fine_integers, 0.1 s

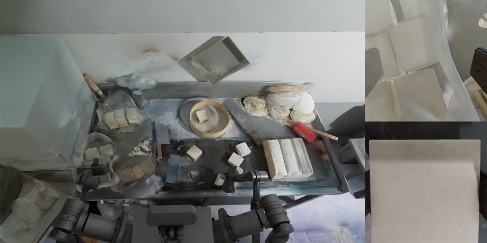R 274 -296 60, 18 33 -93, 87 -50 -1, 78. L 365 454 148, 54 2 -84, 2 -100 -1, 78. Camera -99 -24 1400, 52 -2 -85, -2 -100 1
27421,-29555,6007,-25098,-14565,-4886,7765,36487,45428,14760,-29947,-318,-8872,7786

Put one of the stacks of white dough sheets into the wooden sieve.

27330,-29574,5915,-25101,-14568,-4923,7800,36486,45428,14760,-29947,-310,-8885,7786
